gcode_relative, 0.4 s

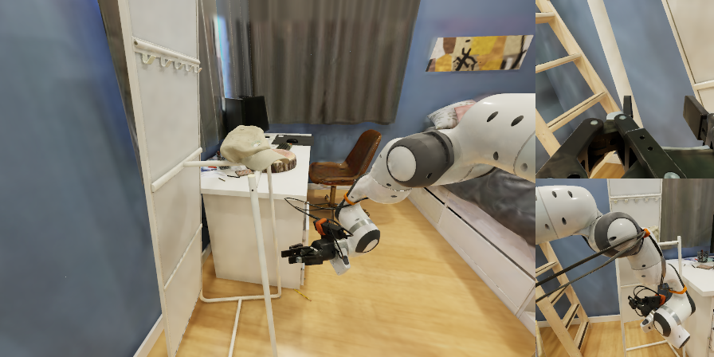R 561 145 -34, 6 99 12, 94 -2 -35, 50. Camera 101 420 481, 84 -38 -39, -43 -90 -3

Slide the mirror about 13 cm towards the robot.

G91 G1 X-18.1 Y17.5 Z-44.3 A-8.4 B-11.2 C-4.7 S54.4
